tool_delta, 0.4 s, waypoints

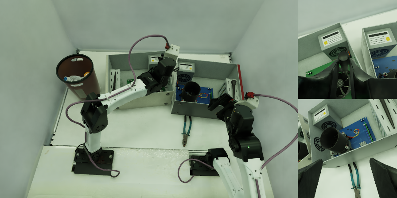R 326 708 360, 16 38 91, 84 43 -33, 88. L 90 702 595, 22 28 94, 96 12 -26, 17. Camera 990, 0 88 48, 100 0 0

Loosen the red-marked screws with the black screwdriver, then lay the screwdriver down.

R500500500500500500501 L522510466454510509483
